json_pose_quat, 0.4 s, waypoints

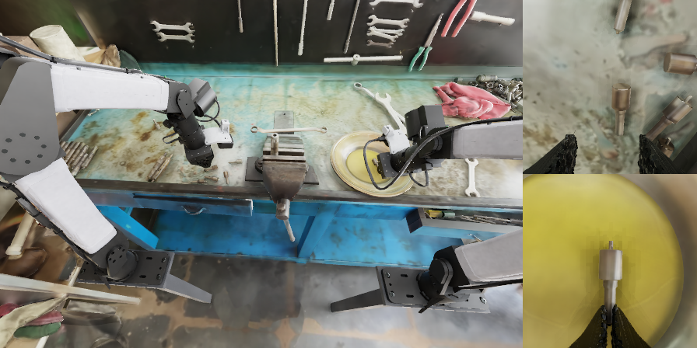R 312 -314 23, 39 9 -92, 22 -98 0, 6. L 306 214 49, 8 -4 -100, -92 -38 -6, 41. Camera -87 2 563, 56 6 -83, 7 -100 -3
{"right": {"position": [0.312, -0.314, 0.023], "rotation": [0.023, -0.973, -0.107, -0.202], "gripper": 0.006}, "left": {"position": [0.306, 0.214, 0.049], "rotation": [0.005, -0.831, 0.555, -0.047], "gripper": 0.041}}

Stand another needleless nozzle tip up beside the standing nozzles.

{"right": {"position": [0.314, -0.315, 0.042], "gripper": 0.028}, "left": {"position": [0.301, 0.216, 0.025], "rotation": [-0.002, -0.834, 0.552, -0.008], "gripper": 0.023}}
